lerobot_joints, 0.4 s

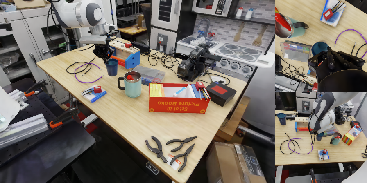R joints 1 31 6 -129 -25 160 2, 522 73 112, 2 -8 -100, -44 90 -8, 2. Camera 55 -589 533, 58 52 -63, 66 -75 -1
{"j1.pos": 0.7, "j2.pos": 31.4, "j3.pos": 6.0, "j4.pos": -129.0, "j5.pos": -25.2, "j6.pos": 160.0, "j7.pos": 2.1, "grip.pos": 2}

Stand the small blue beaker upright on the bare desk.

{"j1.pos": 5.7, "j2.pos": 35.5, "j3.pos": 1.3, "j4.pos": -129.1, "j5.pos": -28.3, "j6.pos": 165.6, "j7.pos": 7.6, "grip.pos": 1}
